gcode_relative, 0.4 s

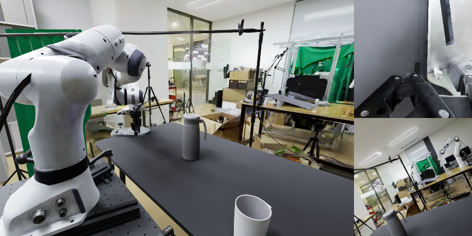R 478 546 33, -1 -1 -100, 75 66 -1, 41. Camera -21 -492 456, 62 74 -27, 77 -64 0

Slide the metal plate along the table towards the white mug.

G91 G1 X-0.4 Y0.1 Z0.3 A0.0 B0.0 C0.0 S41.5
